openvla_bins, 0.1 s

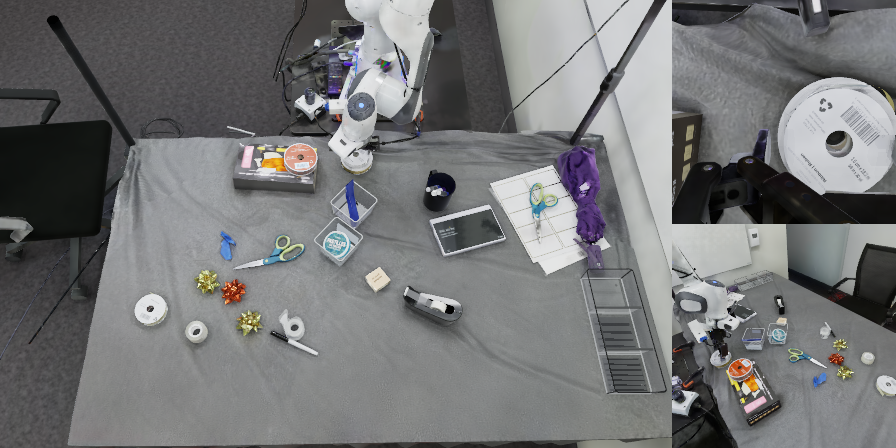R 54 -222 1617, -2 19 98, 100 -2 3, 88. Camera 1392, 0 -45 -89

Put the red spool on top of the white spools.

114 124 115 139 128 128 159
